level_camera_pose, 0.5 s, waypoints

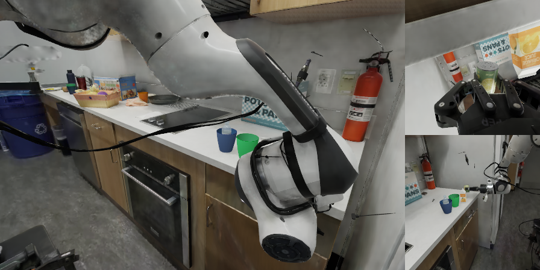R 275 266 521, 45 0 90, -85 -31 42, 41. Camera 537, 0 37 93, 100 0 0
R569567380545500590415469542041

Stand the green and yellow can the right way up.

R569573381545498590410500545000
